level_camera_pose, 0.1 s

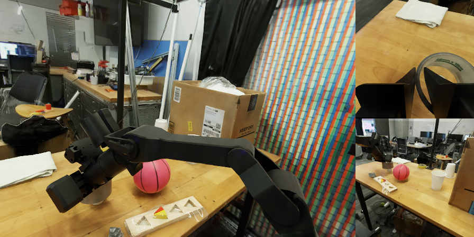R -214 327 405, -66 70 28, 39 0 92, 11. Camera 412, 3 29 96, 99 -11 0
R447582351434570528539500592011

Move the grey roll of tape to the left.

R447579351434569528539500592005
